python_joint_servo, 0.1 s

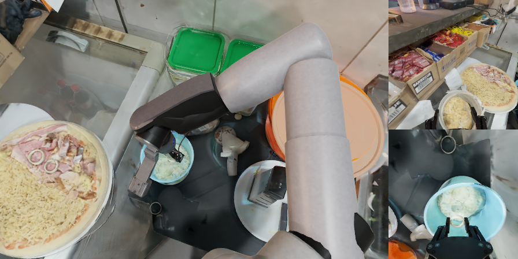R joints 97 46 -123 -111 17 45 56, 344 -196 113, 2 -11 -99, 96 28 -1, 31. L joints 73 64 -100 -116 -69 56 -43, 365 421 451, 74 -33 -59, -40 -92 1, 70. Camera 123 -92 885, 29 -25 -92, -67 -74 0
right.servo_j([1.701, 0.806, -2.152, -1.938, 0.290, 0.778, 0.985])
right.gripper.move(0.031)
left.servo_j([1.270, 1.112, -1.746, -2.016, -1.200, 0.985, -0.749])
left.gripper.move(0.070)

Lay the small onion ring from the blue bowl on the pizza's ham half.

right.servo_j([1.756, 0.827, -2.123, -1.975, 0.279, 0.795, 1.048])
right.gripper.move(0.029)
